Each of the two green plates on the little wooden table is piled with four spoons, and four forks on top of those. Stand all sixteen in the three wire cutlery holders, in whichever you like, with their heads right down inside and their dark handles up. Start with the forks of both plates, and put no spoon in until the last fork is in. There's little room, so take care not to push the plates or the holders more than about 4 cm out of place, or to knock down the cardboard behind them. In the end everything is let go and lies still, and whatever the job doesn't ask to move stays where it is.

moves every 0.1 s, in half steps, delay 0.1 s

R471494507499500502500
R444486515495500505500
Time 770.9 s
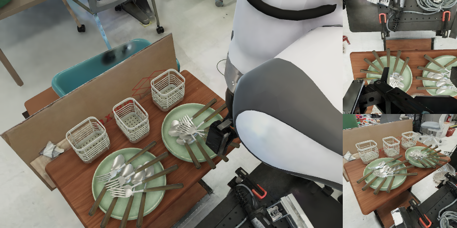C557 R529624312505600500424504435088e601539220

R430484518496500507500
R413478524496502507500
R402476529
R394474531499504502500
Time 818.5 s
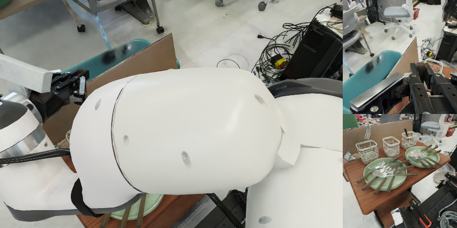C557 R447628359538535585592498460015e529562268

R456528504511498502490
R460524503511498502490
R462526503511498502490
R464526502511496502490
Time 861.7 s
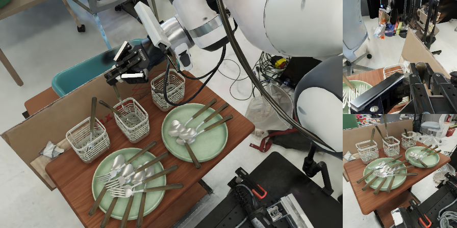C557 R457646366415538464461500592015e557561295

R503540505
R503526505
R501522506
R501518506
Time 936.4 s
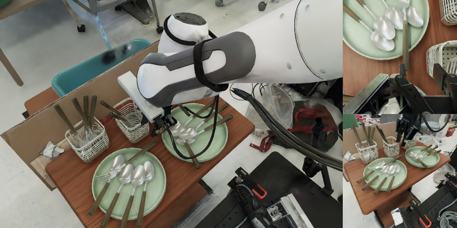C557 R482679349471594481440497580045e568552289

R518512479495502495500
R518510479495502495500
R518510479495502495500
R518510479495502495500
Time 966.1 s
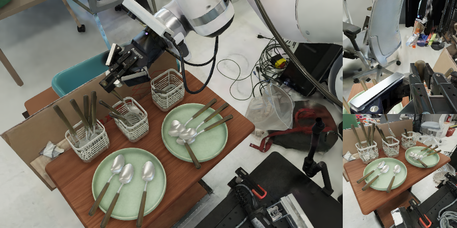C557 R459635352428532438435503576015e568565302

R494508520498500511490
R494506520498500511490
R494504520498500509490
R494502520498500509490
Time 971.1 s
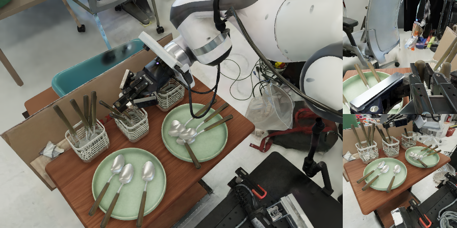C557 R462660354426525438436502577015e568579312

R490520509
R490514509
R494506508
R497502505
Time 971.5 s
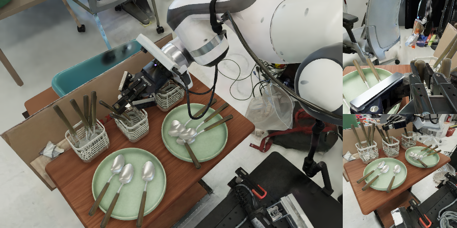C557 R461662355427527437435501576015e567580312

hold
R502496500
R501496498
R501496498
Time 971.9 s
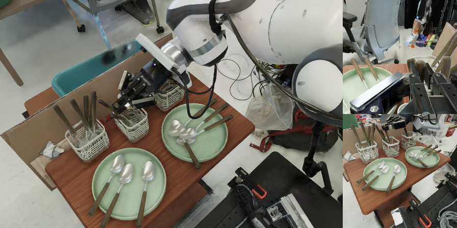C557 R461663356427527438435500576015e567582313

R501496498
R501496496498500500516
R501496498498500500516
R503494497498500500516
R503492497498500500514
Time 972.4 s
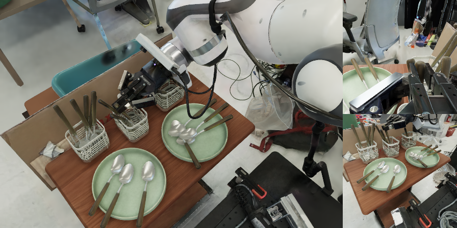C557 R461663356427527438435500576021e567581313

R518466506
R532438515500500498500
R542428488508492490500
R550428460516486480500
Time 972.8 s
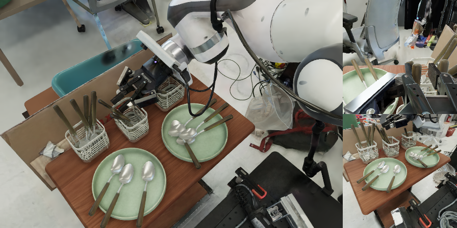C557 R462660357427527437435499576031e567580312

R543444447515486476500
R539464419518482471515
R537480401521478468515
R531494413516482474512
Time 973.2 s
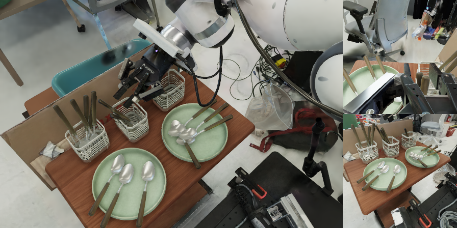C557 R466651352435539434428497569038e568571307

R530500409522482472500
R532506408526482471500
R530510425523486476500
R530510417527484475500
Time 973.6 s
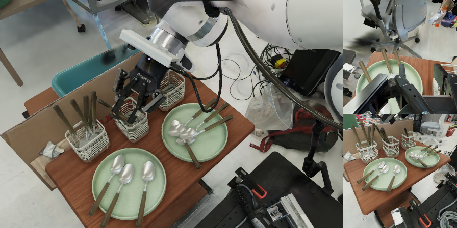C557 R468651340449552432419498559046e565562299

R533514412531482476500
R532514427526486480500
R532516419530484481500
R535520414534482480500
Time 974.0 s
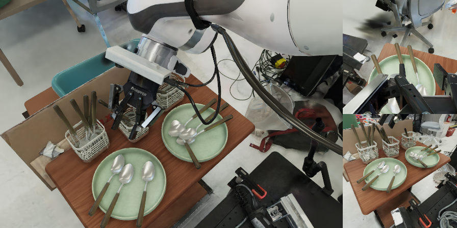C557 R469652329461565434414499550046e564555290

R532520427529484483500
R532524419531482485500
R533528414535480484500
R533526429530484487500
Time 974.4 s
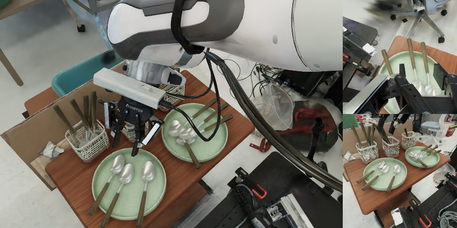C557 R471654319473576441409500541046e563549281

R533528422532480488500
R535532420536478487500
R534530433530482489500
R532536427535482490500
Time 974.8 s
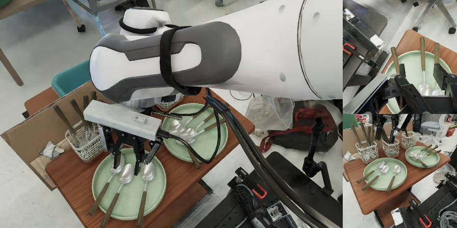C557 R473658309484585450405500530046e562544272

R534542426537480491500
R533538441533484490500
R534548443533484492500
R532552453533484492500
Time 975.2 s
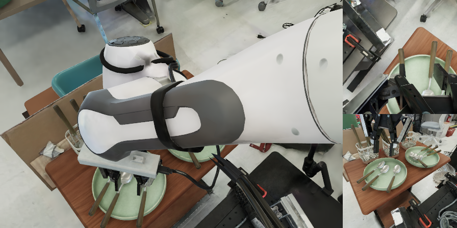C557 R474664299492592462402499518046e563541265

R530554462532486495500
R526554471523490495500
R523548482518496496500
R521540491514498497500
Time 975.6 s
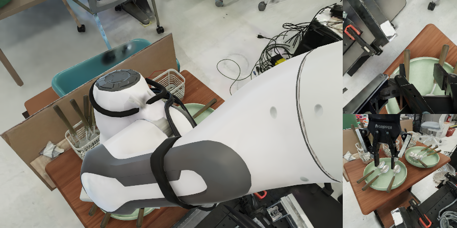C557 R476671294497597474400500509046e562540261

R517536494510500498500
R513534493506502499500
R508532492
R506532492
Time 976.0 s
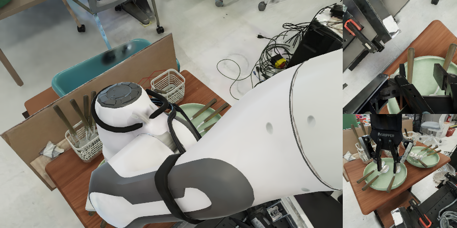C557 R477675294498598478400500508046e562540261

R506528492
R506528492
R506528492
R507524494
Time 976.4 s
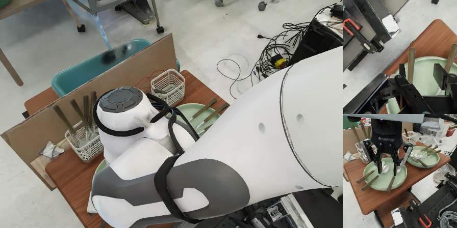C557 R477678294498598478400500508046e561541263

R507518494
R507514494
R507512494
R507510494
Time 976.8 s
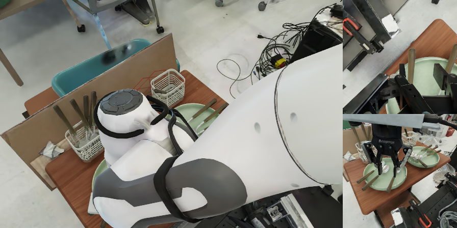C557 R477679294498598478400500508046e560542264

R507510494
R507510494
R505508495
R501504496
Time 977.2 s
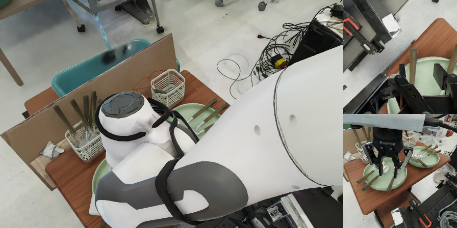C557 R478680294498598479400500509046e560542264

hold
hold
hold
hold
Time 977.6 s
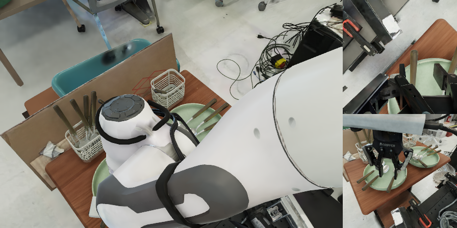C557 R478680293498598479400500509046e560542264

hold
R495524487500502500493
R488544476500502500493
R487554470
R490558476
R492554485
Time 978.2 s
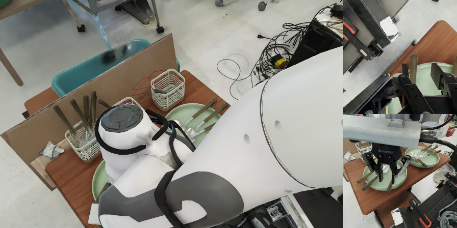C557 R477685290498598480400500510039e558543266

R497548495
R498538500
R500532502
R501526504
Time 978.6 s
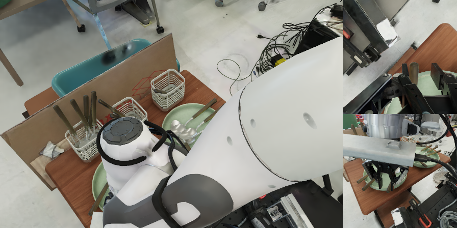C557 R476692289498598479400500510039e555546270

R499524504
R499520504
R503520503
R507518504
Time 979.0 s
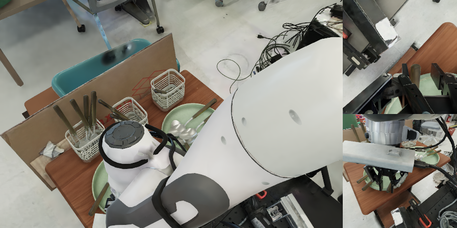C557 R477695288498598479400500510039e554547272

R509516504
R509512504
R507508503
R505506503
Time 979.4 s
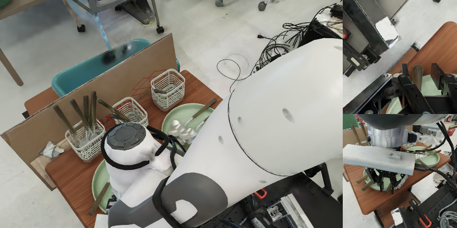C557 R477697288498598479401500510039e553548273

R505504503
R505504503
R502502501
hold
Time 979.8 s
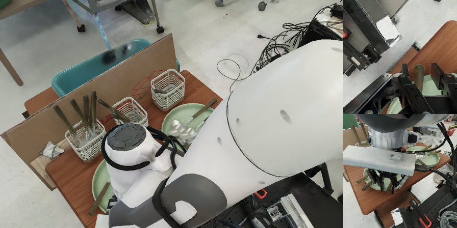C557 R477697289498598479401500510039e553548273

hold
hold
hold
R500500502500502500461
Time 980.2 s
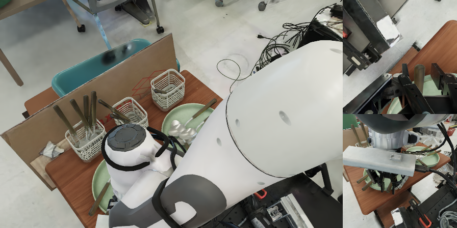C557 R478697289498598479401500510039e553548273

R500498502500502500461
R500498500500502500465
R500498500500500500475
R500498500500500500485
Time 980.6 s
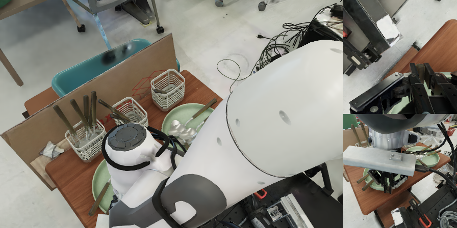C557 R478697289498598479401500510015e553548273

R500496500500500500486
R499474496500500500486
R501452494
R500410492498504500490
R503374485494506499490
R503344495480512503490
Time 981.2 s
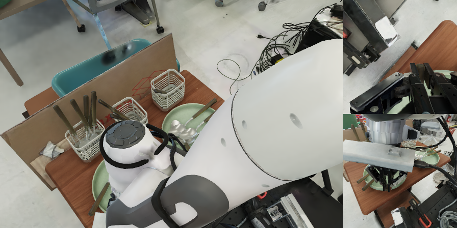C557 R476692289497598479401500512015e555546270

R504328507468516505490
R501328531459518510490
R495334548454520513490
R486344563448520516490
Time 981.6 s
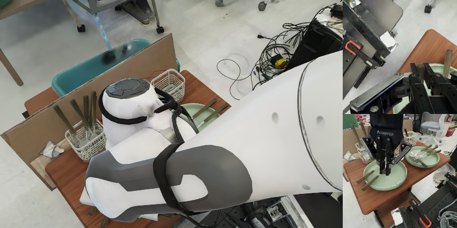C557 R477670291493594467403501524015e563540260

R480352572447520519490
R475360580446520523490
R469364587446520525490
R464372595447520527490
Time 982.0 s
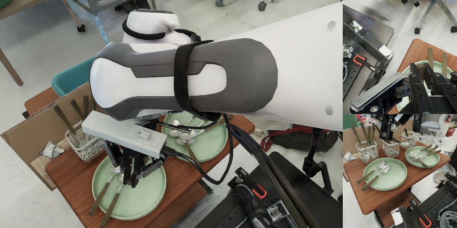C557 R476648302481584449407502537015e567539262

R460378604447520529490
R459386614448520531490
R457392623446522533490
R460414620451520530490
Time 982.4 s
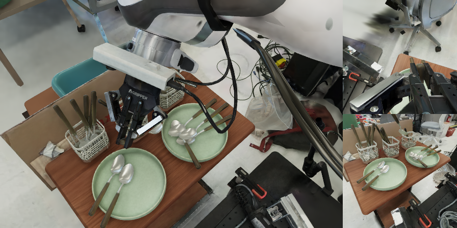C557 R473631316465568436413500549015e568543273

R463434613457516528490
R465446607461514526490
R469458579470508519490
R472464581472510521490
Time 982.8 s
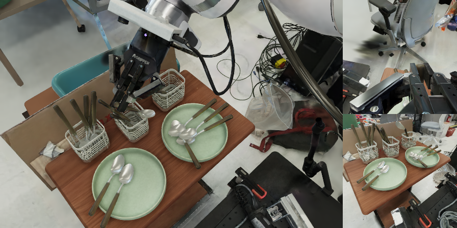C557 R470624332451551430418500558015e568551286

R473468586472510523490e490572580
R476470598469512526490
R482476582474510520490
R480494583474510522490
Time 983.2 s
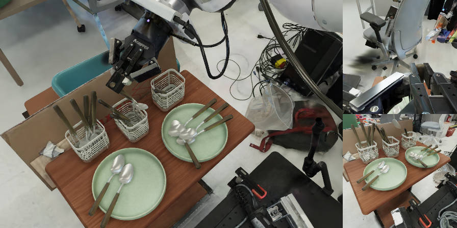C557 R467622343442539429423501563015e567558296

R479502577474510522490
R483504576477510524490
R490498562480506521490
R494502546484504518490
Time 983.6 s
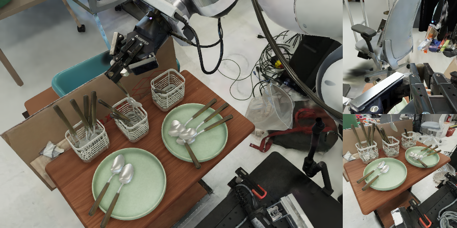C557 R464626352435529429427501568015e566567304

R498502533487502515490
R497502523489500515490
R498498519491500514490
R500496516493500514490
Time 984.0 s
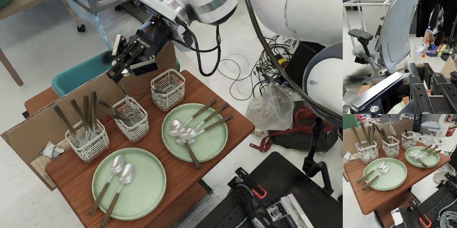C557 R463631356433523429428503569015e566573308

R501494514495500514490
R501494512495500514490
R501490512497500513490
R501490512497500513490
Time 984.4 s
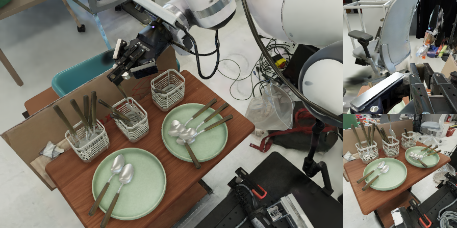C557 R463633356433522429428504569015e566575309

R501492514499500513490
R501488514499500515490
R501486514499500515490
R501484514499500515490
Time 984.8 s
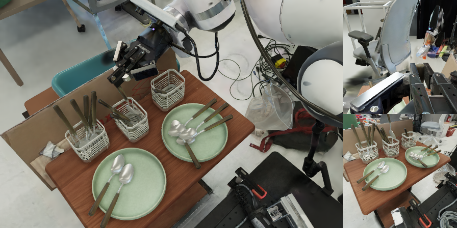C557 R463635356433521429428504569015e566576309

R501482514499500513490
R501482514499500513490
R503484512498498511490
R504488507498498509490
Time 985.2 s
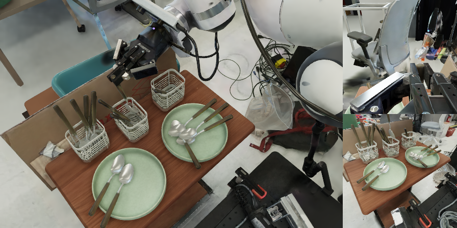C557 R463634357432520429428502570015e566576310

R501492504
R498496500
R498498499
R497498497
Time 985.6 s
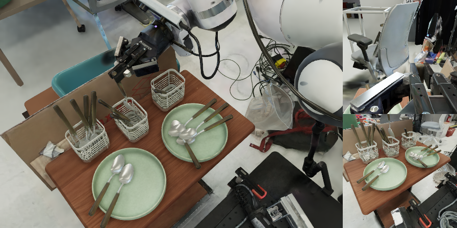C557 R464633358432517429428500569015e566578311

hold
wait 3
R501530498
R499558496
R506582499
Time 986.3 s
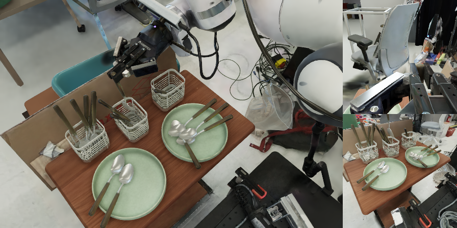C557 R463633357432516428427500569015e566579312

R509594502
R512592506
R511580510
R509564510505502497490
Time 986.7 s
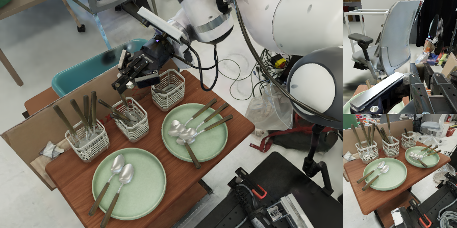C557 R464644357432514428427501569015e566584314

R505552511505500497490
R502542508507500496490
R499538506507500496490
R499536504507500496490
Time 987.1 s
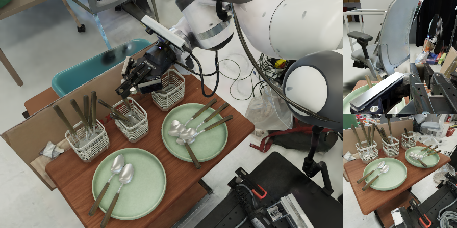C557 R465649358432513428428501569015e566587315

R499538504507500496490
R499536504507500496490
R502536501507500496490
R504536499507500494490
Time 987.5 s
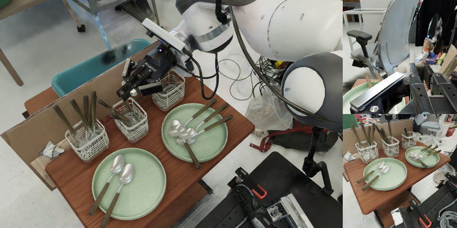C557 R465651358431513428428501569015e566588316

R504532499507500494490
R504528499507500494490
R502524500507500494490
R502522500507500494490
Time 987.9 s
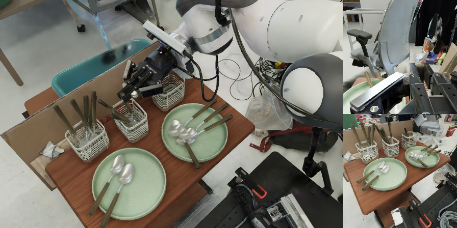C557 R466653358431513428428501569015e566589316

R502522500507500494490
R502522500507500494490
R501518498505500497490
R499514496
